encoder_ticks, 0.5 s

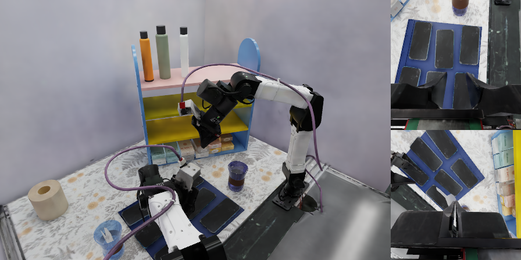R joints 50 95 109 -69 3 3, 248 -17 276, 43 40 -81, 72 -69 4, 1. L joints -21 60 42 -39 48 48, 180 119 135, 7 -82 -56, -100 -9 0, 41. Camera -201 457 750, 60 -59 -54, -70 -71 0
2617,3130,3293,1266,2087,2077,1,1805,2730,2524,1608,2595,2599,41

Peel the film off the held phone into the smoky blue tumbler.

2750,3084,3261,1189,2324,1940,0,1812,2731,2531,1591,2617,2607,40
